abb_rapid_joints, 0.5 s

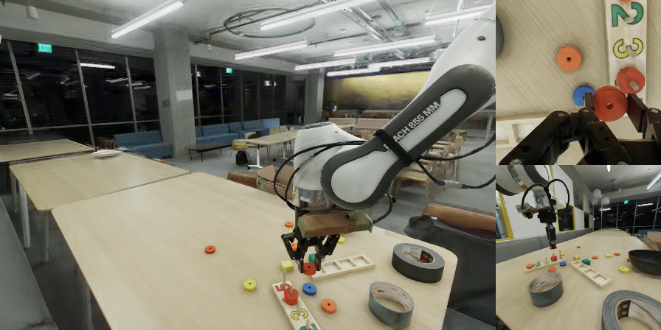R joints 15 -5 -3 -143 -4 139 52, 452 95 109, 0 -3 -100, 59 80 -2, 36. Camera 195 557 500, 69 -68 -25, -71 -71 -2
MoveAbsJ [15.1,-5.2,-2.7,-143.2,-3.9,138.7,51.7], vmax, fine, tool0;
g_MoveTo 35.6;

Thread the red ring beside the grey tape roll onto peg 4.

MoveAbsJ [16.3,2.4,-1.4,-137.8,-1.8,141.3,52.2], vmax, fine, tool0;
g_MoveTo 0.4;
